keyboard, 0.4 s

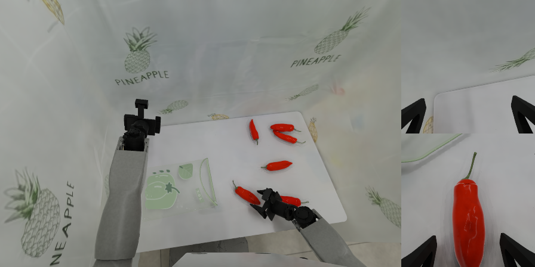R 248 907 158, -64 63 44, 57 1 82, 65. L -228 696 445, -8 58 81, 99 15 -1, 89. Base. Camera 964, 0 88 47, 100 0 0

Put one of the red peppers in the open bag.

R> a9 f31 w7 x1
